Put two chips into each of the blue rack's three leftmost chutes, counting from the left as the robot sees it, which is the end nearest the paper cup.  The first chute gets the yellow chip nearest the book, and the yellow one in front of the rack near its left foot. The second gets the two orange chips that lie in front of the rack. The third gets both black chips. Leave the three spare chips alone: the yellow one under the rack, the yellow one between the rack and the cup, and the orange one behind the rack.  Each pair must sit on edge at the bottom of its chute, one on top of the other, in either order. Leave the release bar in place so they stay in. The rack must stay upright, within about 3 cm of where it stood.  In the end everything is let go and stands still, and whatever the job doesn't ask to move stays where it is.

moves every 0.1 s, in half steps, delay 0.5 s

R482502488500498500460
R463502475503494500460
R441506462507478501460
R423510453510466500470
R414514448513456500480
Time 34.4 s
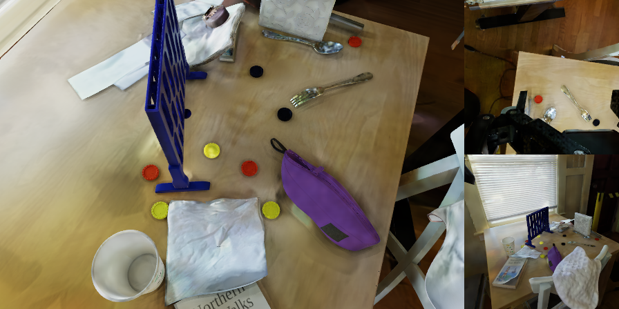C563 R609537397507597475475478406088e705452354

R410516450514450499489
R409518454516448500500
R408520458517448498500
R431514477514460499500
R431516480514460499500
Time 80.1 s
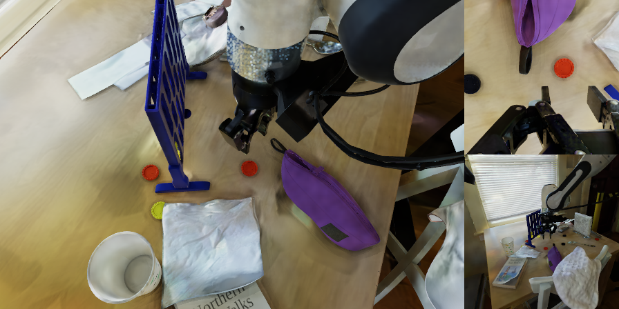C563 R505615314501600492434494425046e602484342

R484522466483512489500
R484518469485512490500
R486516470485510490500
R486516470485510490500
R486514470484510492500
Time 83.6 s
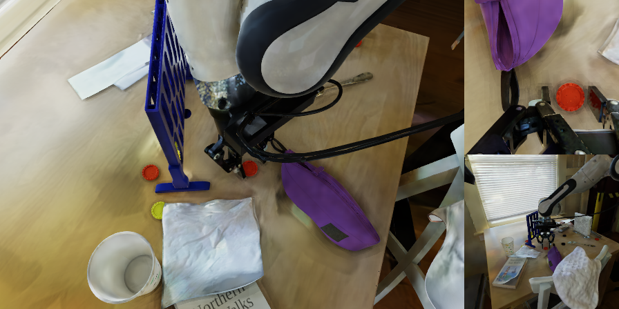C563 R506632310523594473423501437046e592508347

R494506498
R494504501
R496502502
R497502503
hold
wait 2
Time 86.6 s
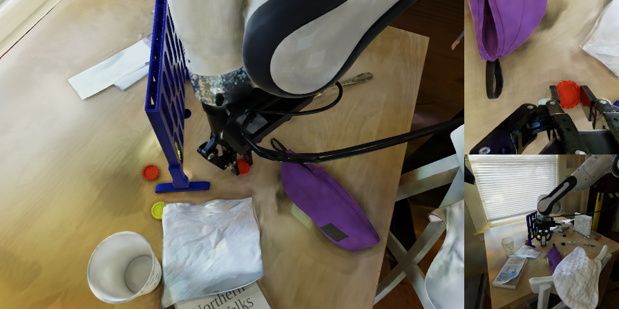C563 R500627309513596476426493433029e594503344

R521396528525468539490
R518396525525468539490
R514398524524468540490
R512400520524468540490
R510404519522470539490
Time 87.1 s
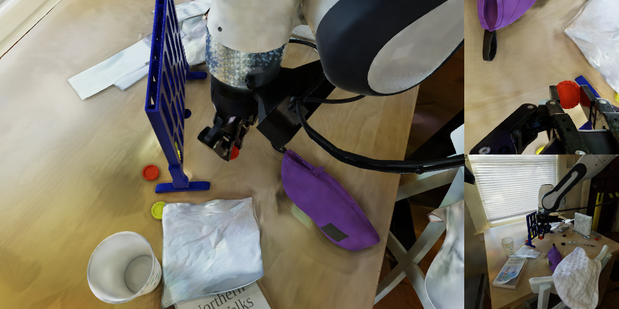C563 R495612309491599488439485422029e601488340

R507408516522470539490
R506412515522470539490
R503418513522470539490
R500424510521472538490
R499434507519472536490
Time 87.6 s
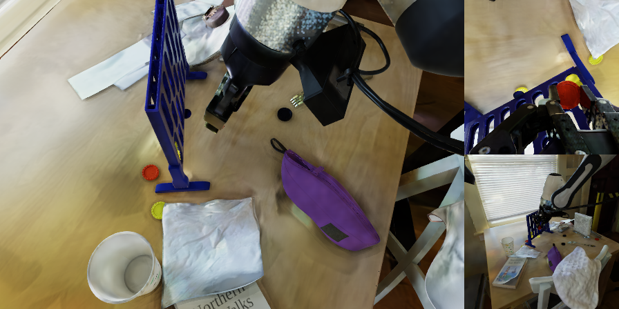C563 R490592313462592498461482410029e611474337

R496442505518472538490
R492454504518472538490
R487468503518472538490
R482494500515478525490
R479512501511484514490
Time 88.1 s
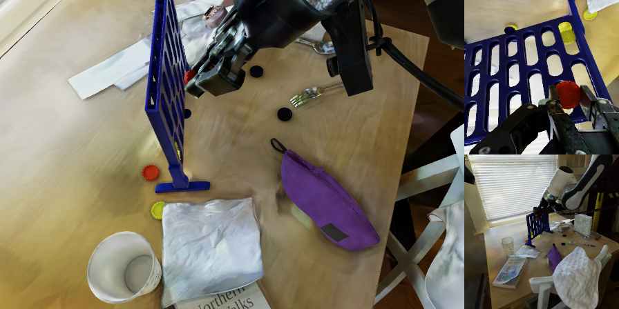C563 R484575316437578502483489402029e617470331

R476520501508490506490
R473516501506494502490
R475514503504494501490
R476514504
R478518505
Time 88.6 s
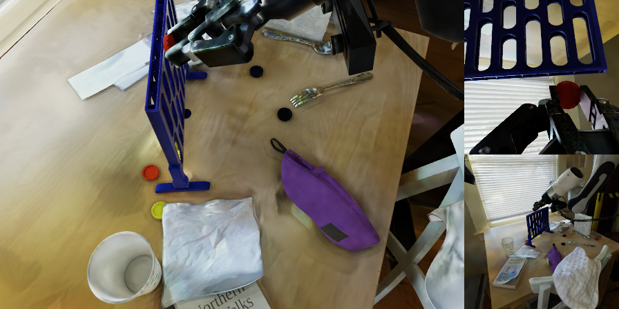C563 R479564317420560498500497400029e620472323

R480520502
R483522499501494498490
R488522498
R495522496
R498522496501496496490
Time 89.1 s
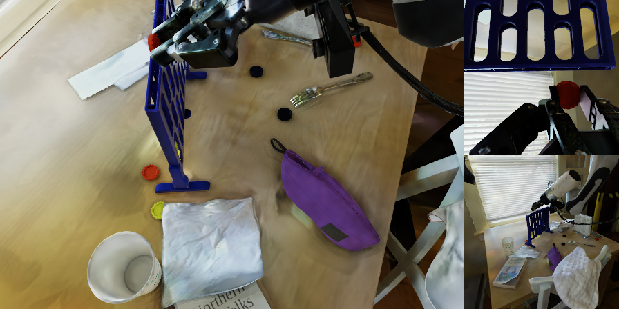C563 R475564317418557498502500400029e617476321

R501520496499496494490
R503518497498496496490
R504520498499496494490
R503516500
R503508500
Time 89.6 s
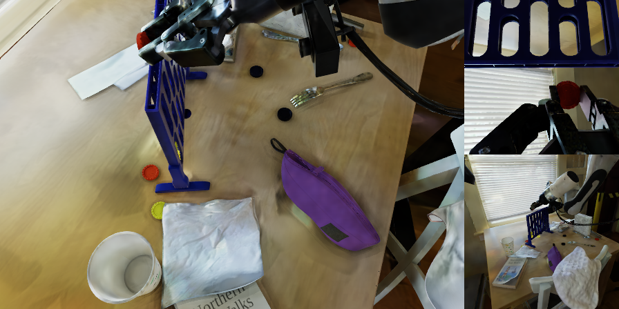C563 R472564318417556498502500400029e615478321

hold
R503498497
R503498497
R504498498
R504498501
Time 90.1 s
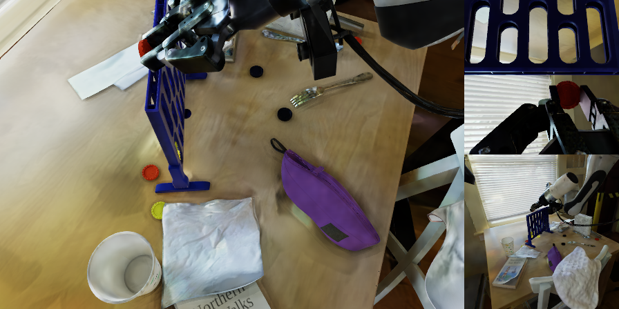C563 R472567318418557497504501400029e614478323

R503498503
R505500504
R505500504
R505502504
R505502504
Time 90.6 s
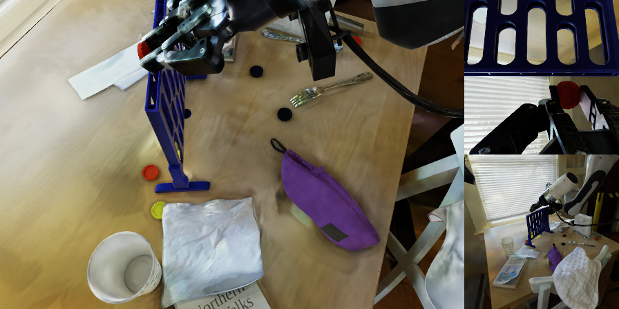C563 R471567317418557496505501400029e613478323

R504502501
R504502501
R504502501
R504502501
hold
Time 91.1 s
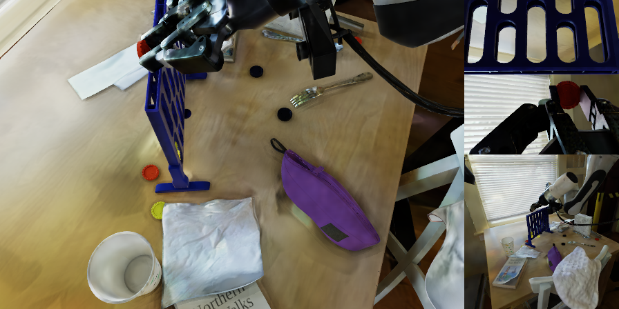C563 R471566317418557496505500400029e614478324

hold
hold
hold
R500502497
R498504496
R498508496
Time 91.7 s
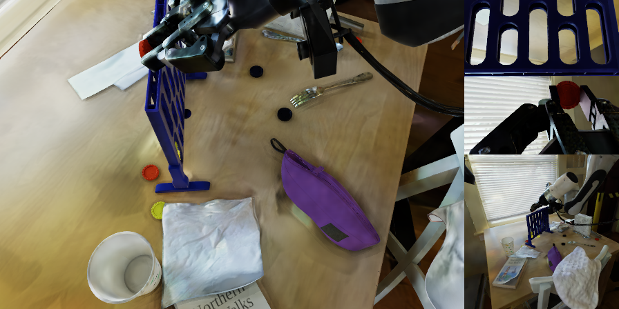C563 R472567318419558497504500400029e614478324

R498510496
R498510499
R497510500
R494512501
R493512499
R490512500
R490514500
R489514501
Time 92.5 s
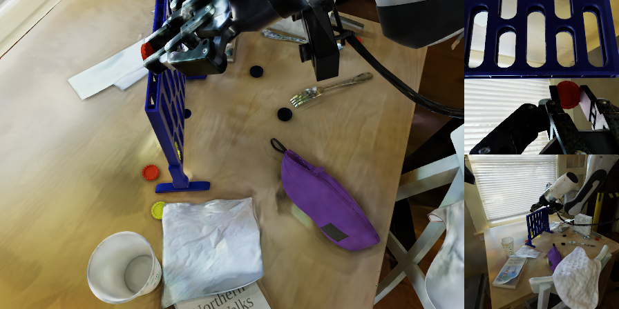C563 R472567317419558496504500400029e614478324

R489516501
R489514501
R489512501
R487510500
R487510500
R487510500
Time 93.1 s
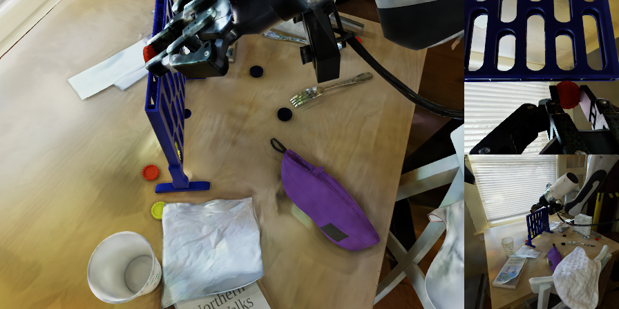C563 R473568317419559496504500400029e614478324

R487510500
R489510501
R490510502
R490510502
R497502503
R503494503
R506490502
R506486502
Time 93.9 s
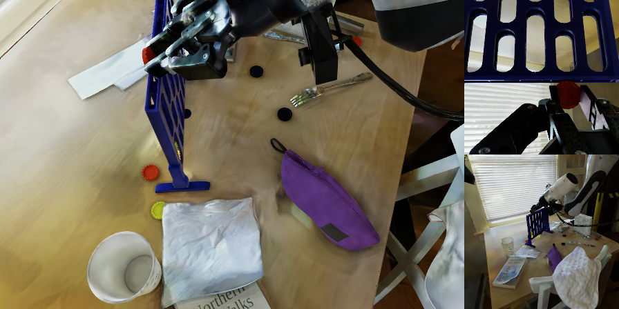C563 R472568317419559496505500400029e613478323

R500488503
R496490502
R496490502
R496490502
R496490502
R496490502
R496490502
R496490502
R497492500
R499494502
R500496500
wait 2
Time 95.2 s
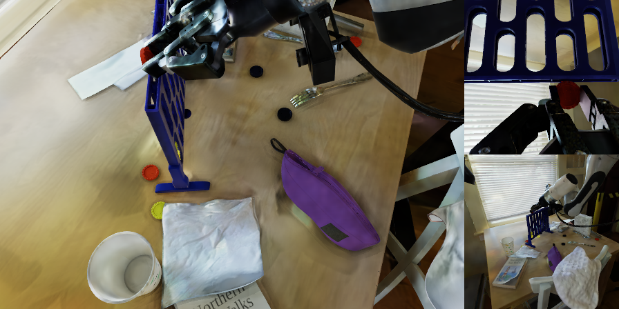C563 R472568317419558496504500400029e613479323

hold
hold
hold
hold
hold
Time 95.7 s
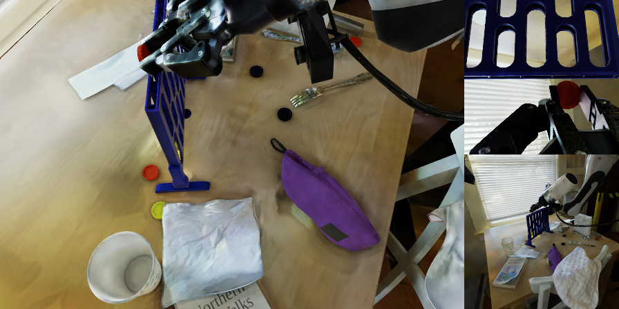C563 R471568317418558496504500400029e613479323

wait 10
R503502500
R503504500
R503506500
R503508500
R502510501
R500512503
R500512503
R497514503
R497514503
R497516503
R497516503
R497514503
R497514503
R496512502
R496510502
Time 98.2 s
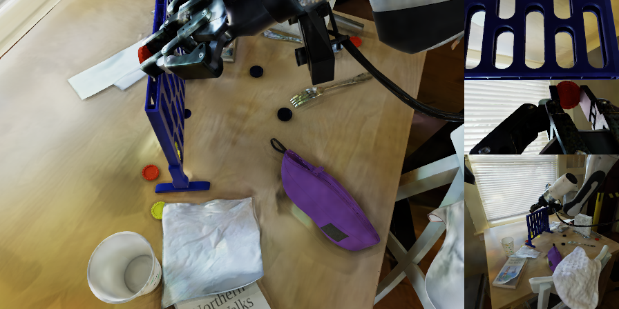C563 R471568316419558497504500400029e613479323

R494506501
R496500499
R494498498
R494498498
R494498498
R496498499
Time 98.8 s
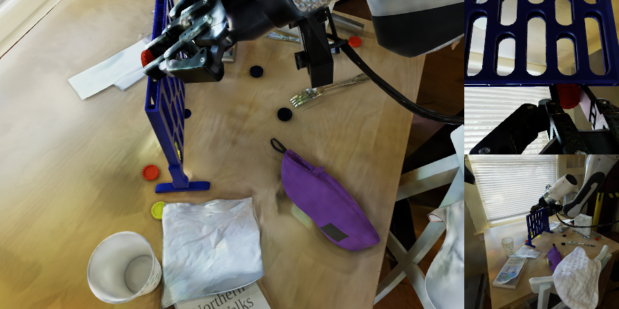C563 R472570317419559497504500400029e613479323

R496498499
R497498500
hold
hold
hold
hold
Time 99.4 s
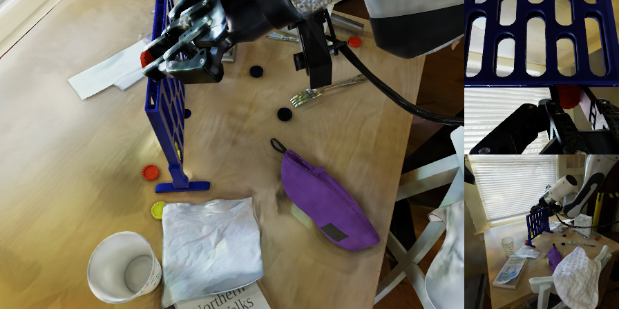C563 R471570317419558497504500400029e612480323

R500498500499500502517
R500498500499500502517
R500498500500500500517
R500498503500502500511
hold
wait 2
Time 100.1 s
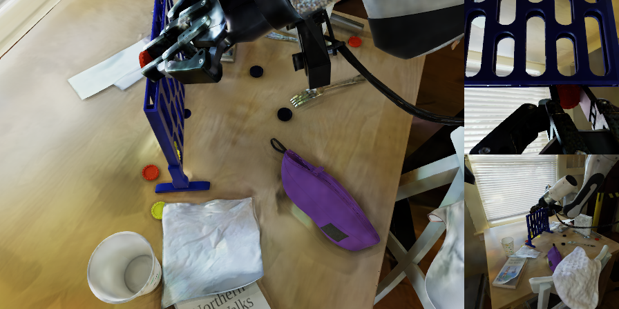C563 R471570317418558496505500400032e612480323

hold
hold
hold
hold
hold
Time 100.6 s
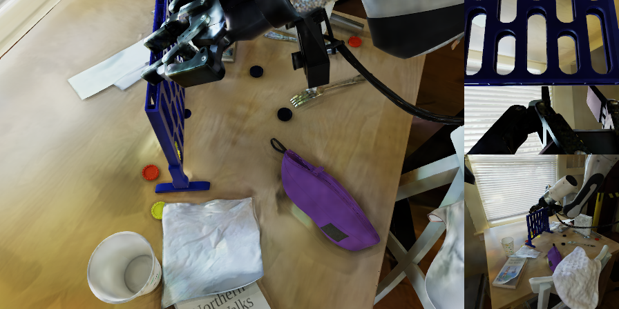C563 R471570317418557496504500400046e612480323

R502496501
R502488501
R502476501
R502464501
R515464504504496495500
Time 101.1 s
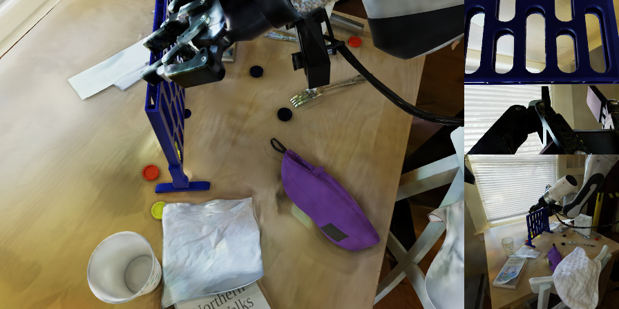C563 R471569317418557496504500400046e612480322

R528468507509492489500
R549480516520482482500
R565490525526472475500
R582496536530466470500
R593494544532462470500
R599492550533462472500
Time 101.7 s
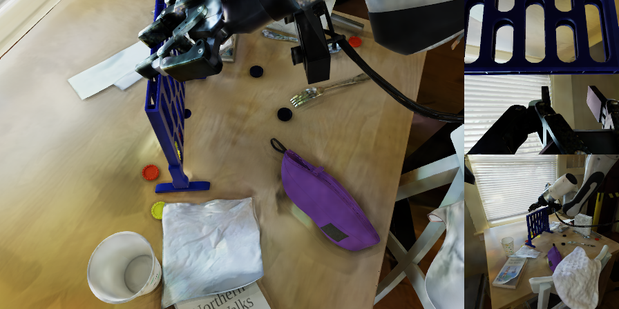C563 R470566317417556496505500400046e613479324

R607494549533460472500
R591494530526468480500
R591498530526468480500
R593506534528468481500
R590508532525470482500
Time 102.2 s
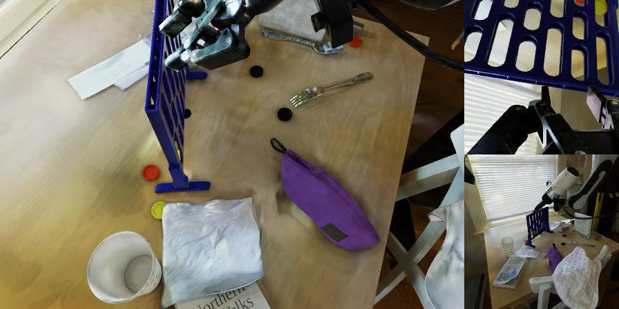C563 R478569323427568495520514403046e615470338

R592508542527470483500
R596510547528470481500
R596510547527472483500
R597512548525472482500
R599514550525472482500
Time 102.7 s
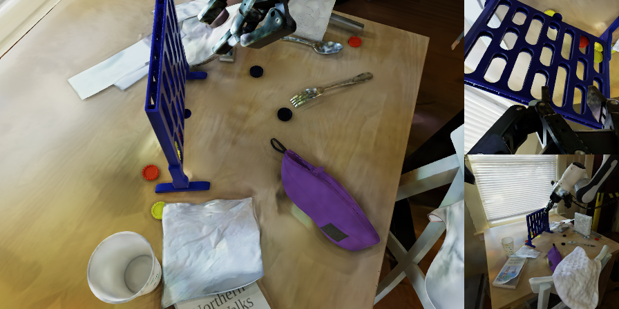C563 R490572331438578494538523411046e619463354

R599516552526472480500
R576504536521478486500
R576504536521478486500
R579508539521476486500
R586514547525474485500
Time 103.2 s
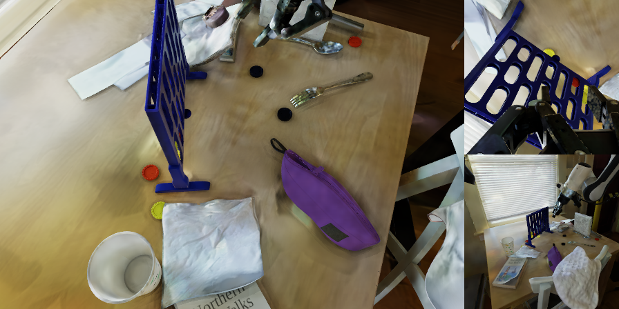C563 R503578340448585496554530421046e624459362

R572506538520480488500
R572508541520480488500
R576510543523476488500
R585516551525474485500
R570508541522478489500
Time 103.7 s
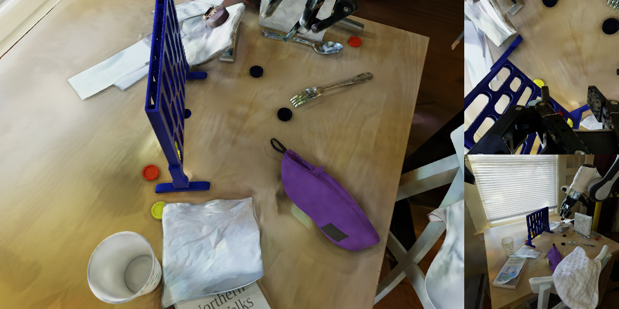C563 R515584349456590500566532432046e628457365

R569510546523476488500
R571512552526474487500
R577518560527472486500
R563510549523478491500
R565512550522476489500
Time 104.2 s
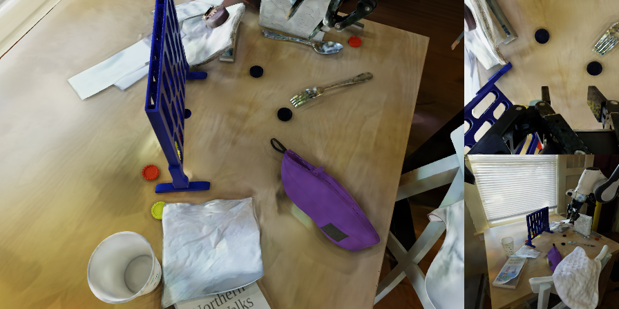C563 R526591357464593504575531442046e631455366

R568514553526474487500
R576520559527470486500
R579524562528470484500
R577528560529468483500
R571528555528470484500
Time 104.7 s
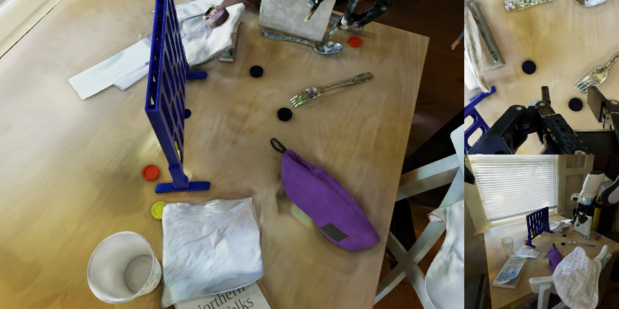C563 R536597365471595510584530454046e632455367

R568532550528468481500
R566536549528468481500
R557534541525472485500
R554538541527470483500
R553542543528468481500
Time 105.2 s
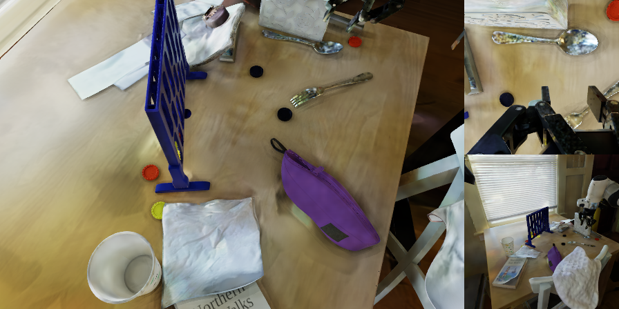C563 R549604376479596520592526471046e632455369

R540532533523474485500
R536532529524474486500
R529528528524474486500
R523526526523474488500
R512526520520478491500
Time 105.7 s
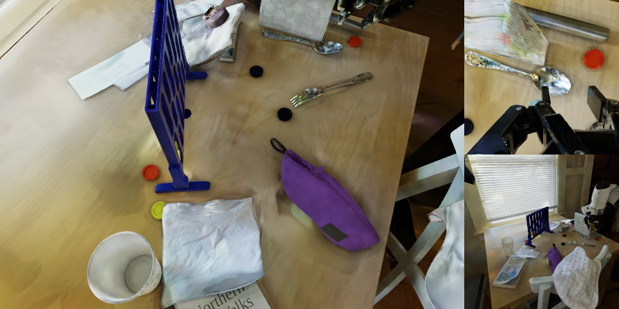C563 R560613385487594531598517490046e630457370

R505524517515480494500
R498520512513484497500
R495518509510486498500
R492514509508488499500
R492512509508490499500
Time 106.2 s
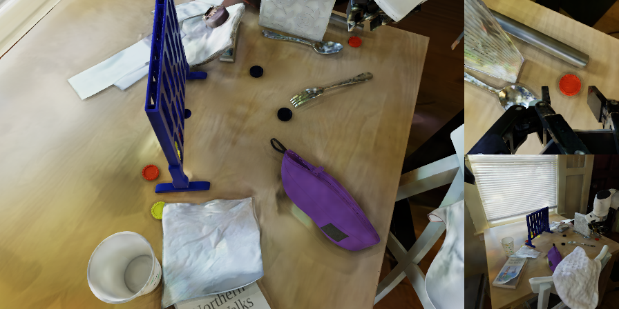C563 R569620391493591542600506505046e625460371

R494512508509490502500
R494510508509490502500
R492506504506490502500
R489500501505492504500
R486494501505494504500
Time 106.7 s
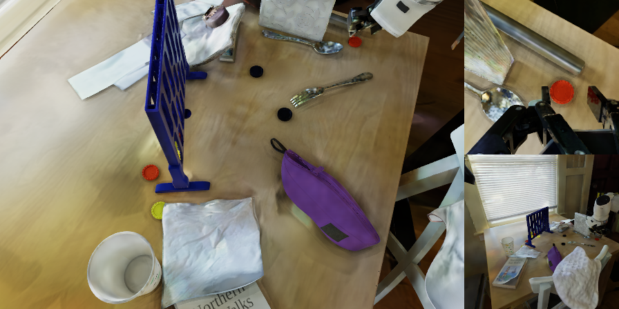C563 R571625393494589546599500512046e621463371

R486492501505494504500
R486492501503494505500
R487492500503494505500
R490494500502496504500
R494494501
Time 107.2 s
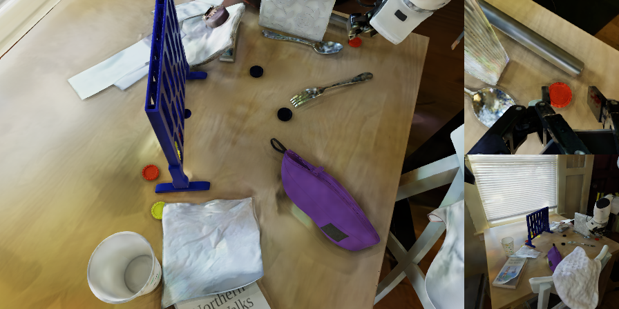C563 R572627394495588548599498514046e619465371

R497494500
R498496499
R500496500
R501496498
R501496498
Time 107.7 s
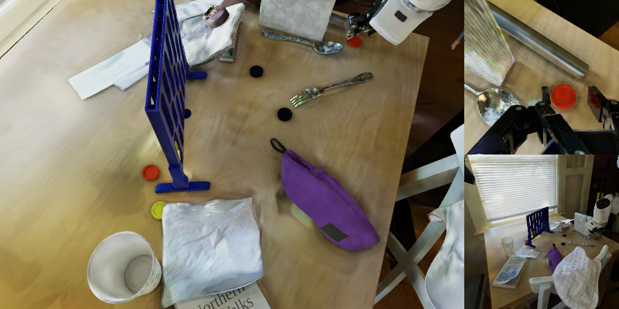C563 R571627394493587549599499516046e619465371

R501496498
R501496498
R501496498
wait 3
R504500498
R504500498
R504500498
hold
hold
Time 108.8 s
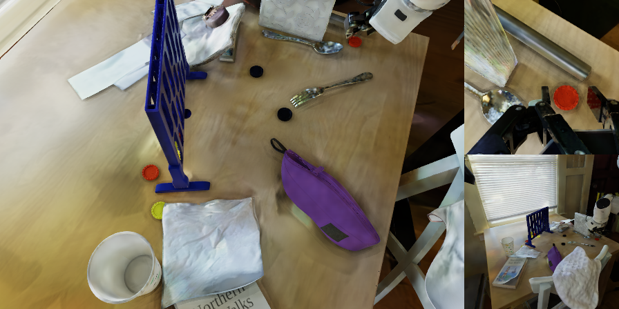C563 R570626394492587549599500517046e619465371

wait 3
R502506501
R504512501
R504518501
R502524501
R502524501
R500526500
R499528502
R496530502
R493532502
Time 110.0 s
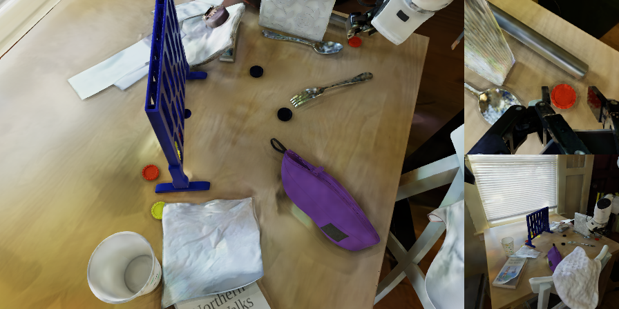C563 R571626394492587549599500516046e619465371

R493534502
R490534502
R487530503
R487526503
R487522503
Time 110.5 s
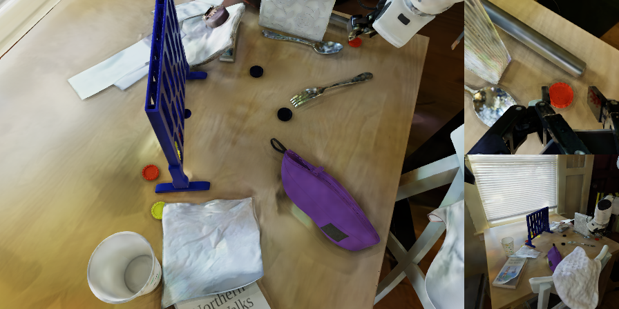C563 R572628394492587549599500516046e618465371

R487522503
R487520503
R490520502
R493516502
R496510502
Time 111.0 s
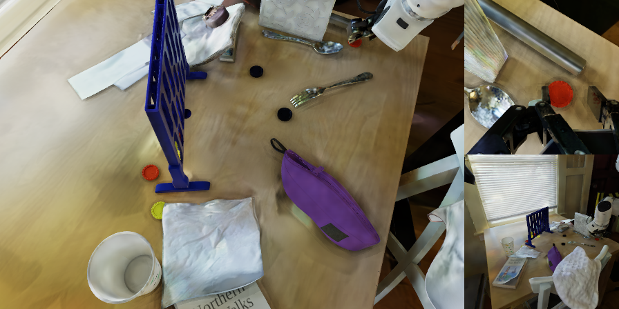C563 R573630394492587549599500516046e617467371

hold
R500500500
hold
R500498500
R501496498
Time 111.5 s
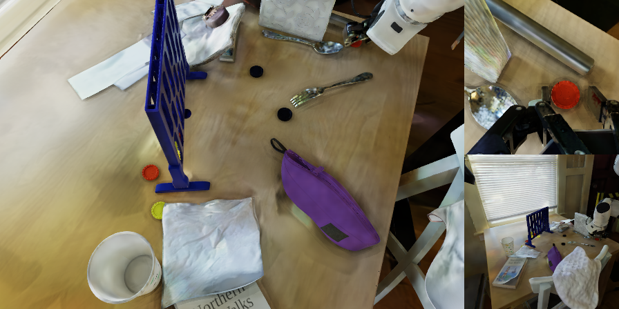C563 R571632394492587549599500516046e615469372

R501494498
R501492498
R501492498
R501492498500500500460
R501492498500500500460
R503494497500500500460
R505496497500500500466
R507490495498500499471
R507490495498500499471
R507490495498500499471
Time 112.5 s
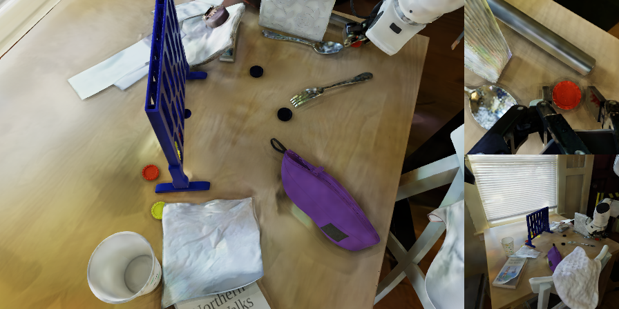C563 R571632394492587549599500517039e614469372

R507490495
R507490495
R507490495
R507490495
R507476495
R505464497
R499452494495506503490
R495442491488512508490
R485436480480522515490
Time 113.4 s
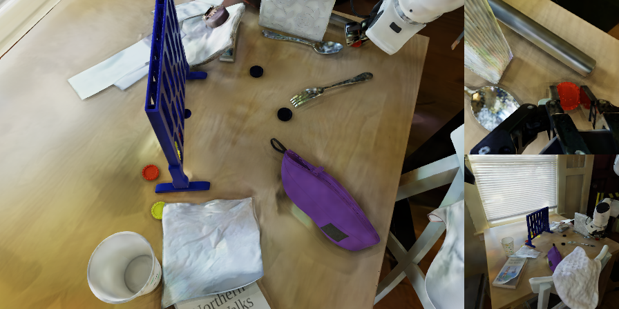C563 R571632394492587549599500517029e615468372

R479432475474530520490
R465426467471536523490
R456424459470538524490
R445420447468538523490
R437420438467538525490
